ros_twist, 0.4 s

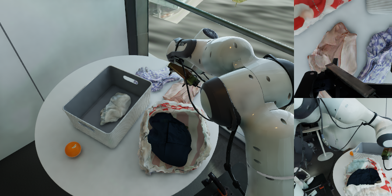R 674 -209 178, 30 14 -94, 88 33 33, 88. Camera 60 336 969, 56 -33 -76, -51 -86 0

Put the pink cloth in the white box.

twist: {linear: {x: -0.023, y: -0.101, z: -0.051}, angular: {x: 0.04, y: -0.08, z: -0.03}}
gripper: {position: 0.088}
